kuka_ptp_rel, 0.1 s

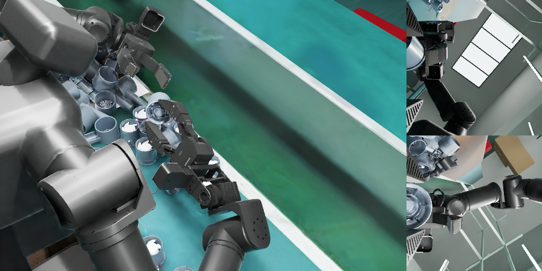R joints -1 -37 28 -105 10 -49 32, 296 41 262, 7 99 8, 56 -11 82, 60. L joints -44 65 -62 -97 85 18 -79, 331 117 295, -30 -94 16, -74 34 59, 79. Camera -176 -736 1137, 42 54 -72, 79 -61 0

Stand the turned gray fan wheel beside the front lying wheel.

R: PTP_REL {A1 -2.56, A2 1.43, A3 0.20, A4 3.76, A5 1.05, A6 -5.20, A7 -0.86}
R: GRIP(46.1)
L: GRIP(79.9)
